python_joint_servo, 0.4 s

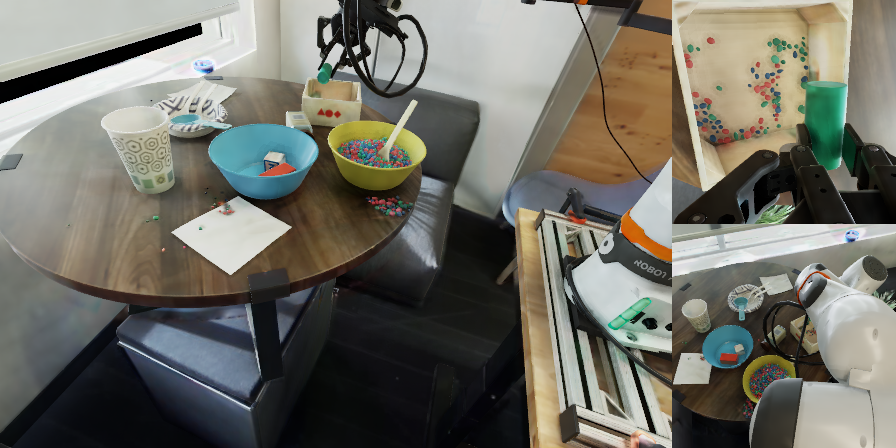R joints -21 19 -5 -109 31 144 25, 645 -264 98, 39 12 -91, 87 26 41, 28. Camera 342 534 359, 22 -73 -65, -93 -36 9
arm.servo_j([-0.370, 0.335, -0.083, -1.911, 0.543, 2.514, 0.434])
arm.gripper.move(0.028)

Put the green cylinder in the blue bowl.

arm.servo_j([-0.368, 0.329, -0.084, -1.919, 0.542, 2.514, 0.436])
arm.gripper.move(0.000)
